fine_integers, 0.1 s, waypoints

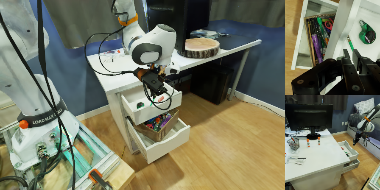R 430 -115 7, 3 24 -97, 6 97 24, 12. Camera -26 -501 438, 57 58 -58, 67 -74 -9
42973,-11546,672,973,30904,3802,1248

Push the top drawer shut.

44248,-16660,-3121,5154,29335,7005,0
